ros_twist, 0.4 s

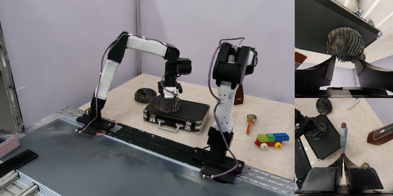R 336 -208 202, 42 74 -53, 87 -49 0, 4. L 252 26 125, 0 2 -100, -50 87 2, 60. Camera -836 -459 670, 79 44 -42, 49 -87 0

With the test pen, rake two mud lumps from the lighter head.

right_twist: {linear: {x: -0.001, y: -0.001, z: 0.001}, angular: {x: 0.00, y: 0.01, z: -0.01}}
right_gripper: {position: 0.000}
left_twist: {linear: {x: 0.001, y: -0.003, z: -0.001}, angular: {x: 0.00, y: 0.00, z: -0.01}}
left_gripper: {position: 0.019}
